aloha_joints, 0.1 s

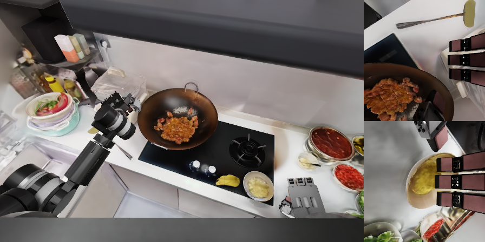R joints 75 -71 -90 -55 12 -55 -20, 359 -539 51, 65 43 -62, 63 -77 12, 24, tips -23 93 160, -35 115 144, -40 135 121, -37 155 96. L joints 40 95 120 58 44 -67 95, 733 261 233, 83 -50 -24, -22 -69 69, 62, tips -23 -98 158, -19 -162 173, -27 -182 148, -26 -201 120. Torso joints 96. Base. Camera 112 -1 937, 62 0 -79, 0 -100 0
[0.701, 1.656, 2.099, 1.012, 0.765, -1.167, 1.655, 0.51, -0.023, -0.098, 0.158, -0.019, -0.162, 0.173, -0.027, -0.182, 0.148, -0.026, -0.201, 0.120, 1.301, -1.244, -1.568, -0.958, 0.213, -0.962, -0.345, 0.20, -0.023, 0.093, 0.160, -0.035, 0.115, 0.144, -0.040, 0.135, 0.121, -0.037, 0.155, 0.096, 0.096, 0.000, 0.000, 0.000]

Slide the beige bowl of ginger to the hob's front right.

[0.701, 1.656, 2.099, 1.012, 0.765, -1.167, 1.655, 0.50, -0.023, -0.098, 0.158, -0.019, -0.162, 0.173, -0.027, -0.182, 0.148, -0.026, -0.200, 0.120, 1.296, -1.243, -1.578, -0.966, 0.207, -0.963, -0.346, 0.20, -0.023, 0.092, 0.160, -0.035, 0.115, 0.145, -0.040, 0.135, 0.121, -0.037, 0.155, 0.096, 0.096, 0.000, 0.000, 0.000]
